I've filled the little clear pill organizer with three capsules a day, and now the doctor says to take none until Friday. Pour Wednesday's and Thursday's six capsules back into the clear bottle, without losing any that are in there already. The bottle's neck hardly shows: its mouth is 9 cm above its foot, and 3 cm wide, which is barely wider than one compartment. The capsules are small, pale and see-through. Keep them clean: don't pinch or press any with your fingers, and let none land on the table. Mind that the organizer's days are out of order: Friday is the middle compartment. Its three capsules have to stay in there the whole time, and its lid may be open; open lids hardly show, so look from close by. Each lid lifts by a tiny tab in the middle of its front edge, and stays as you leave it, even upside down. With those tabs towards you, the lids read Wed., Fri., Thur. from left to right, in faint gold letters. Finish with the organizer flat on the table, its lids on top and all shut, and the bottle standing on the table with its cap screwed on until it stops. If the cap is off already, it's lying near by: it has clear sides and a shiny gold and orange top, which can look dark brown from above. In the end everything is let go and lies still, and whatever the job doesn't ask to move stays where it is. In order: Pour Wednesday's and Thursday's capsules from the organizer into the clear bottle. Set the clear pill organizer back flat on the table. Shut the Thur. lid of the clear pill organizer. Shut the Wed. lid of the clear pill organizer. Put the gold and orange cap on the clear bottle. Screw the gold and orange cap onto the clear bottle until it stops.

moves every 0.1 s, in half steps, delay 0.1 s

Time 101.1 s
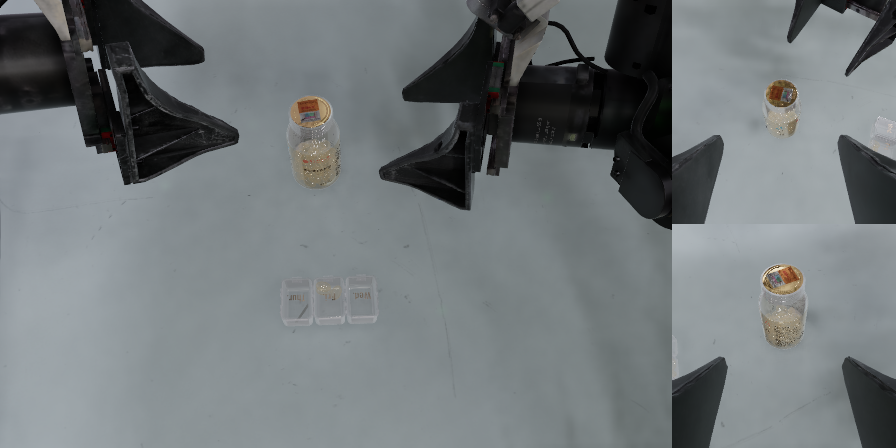C560 R515593327404517524525501597085 L480577324588527538540500408084

R500494502
R500494502
R500494502
R500496502
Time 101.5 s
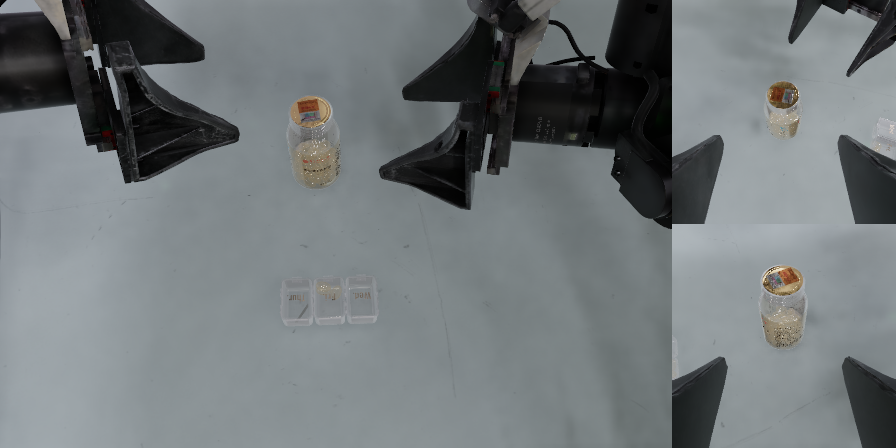C560 R515593327404517524525501597085 L480577325588526539540501408084

hold
hold
hold
hold
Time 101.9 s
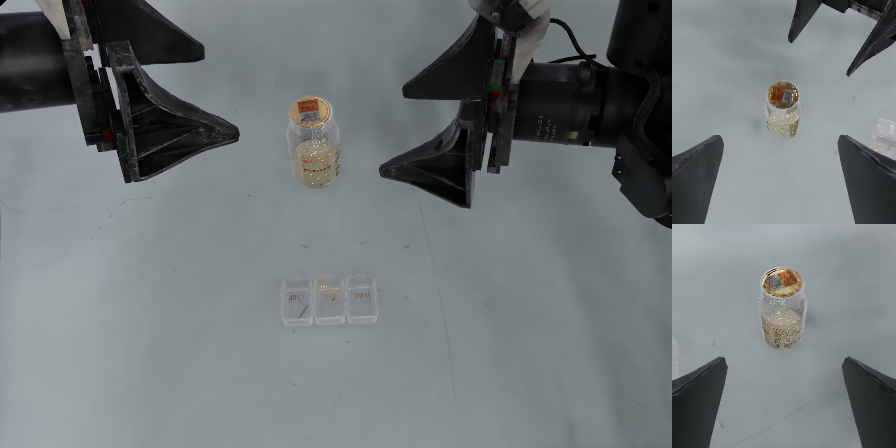C560 R515592328404517524525500597085 L480577325588526539540501408084

hold
hold
hold
hold
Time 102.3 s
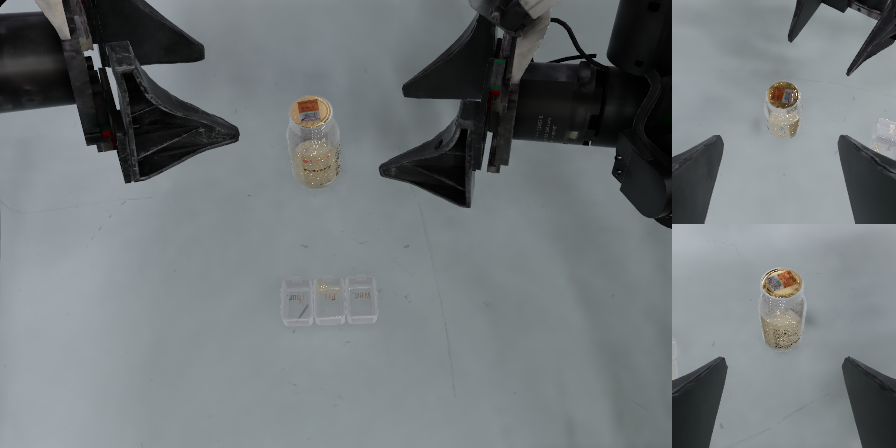C560 R515592328404517524525500597085 L480577325588526539540501408084

hold
hold
hold
hold
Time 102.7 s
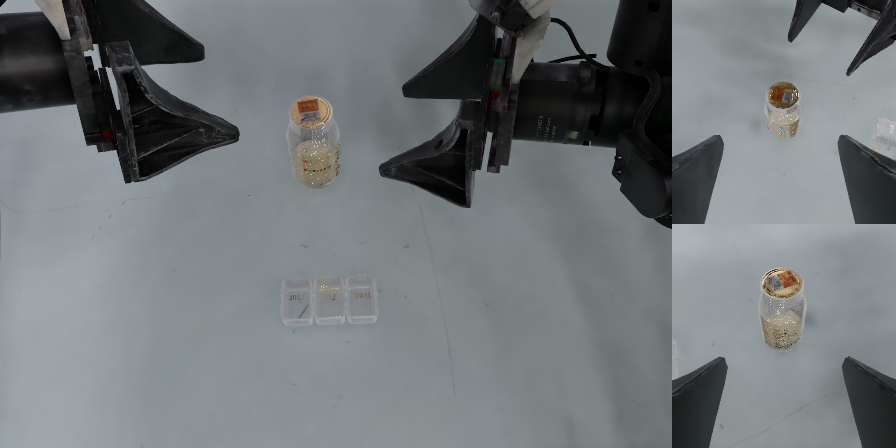C560 R515592328404517524525500597085 L480577325588526539540501408084

hold
hold
hold
hold
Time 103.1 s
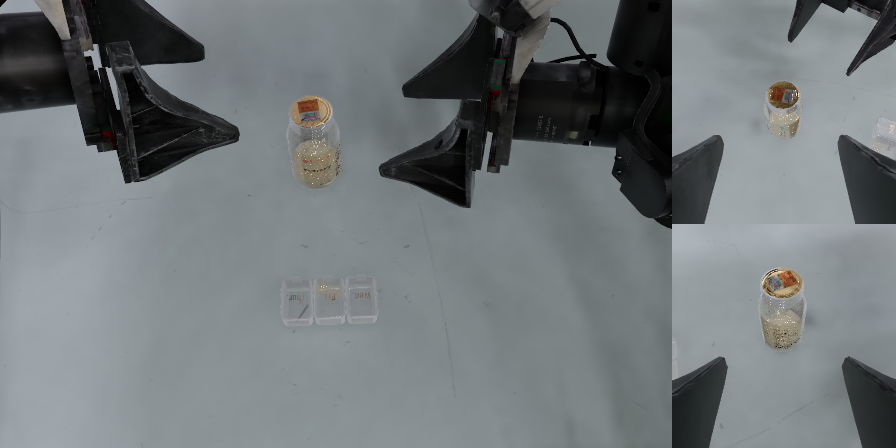C560 R515592328404517524525500597085 L480577325588526539540501408084

done
